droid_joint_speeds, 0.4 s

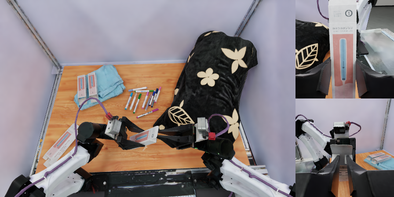R joints 44 49 20 60 -32 19, 137 -31 343, 15 89 44, 99 -15 -3, 13. L joints -32 63 25 59 67 -19, 141 30 271, -16 -98 13, -99 17 3, 48. Camera -34 21 902, 49 -2 -87, -2 -100 1

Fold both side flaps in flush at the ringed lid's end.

[0.00, 0.00, 0.00, 0.00, 0.00, 0.00, 0.86, 0.00, 0.00, 0.00, 0.00, 0.00, 0.00, 0.58]
